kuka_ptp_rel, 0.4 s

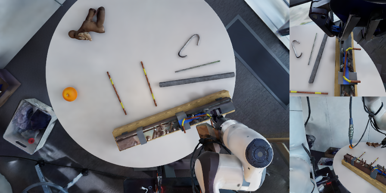R joints -7 8 3 -124 -1 133 64, 554 -45 260, 0 0 -100, -93 -36 0, 41. Camera 757 231 1100, -13 1 -99, 1 -100 -1

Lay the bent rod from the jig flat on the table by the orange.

PTP_REL {A1 3.94, A2 -0.59, A3 0.93, A4 -4.22, A5 -0.45, A6 3.73, A7 8.82}
GRIP(21.0)
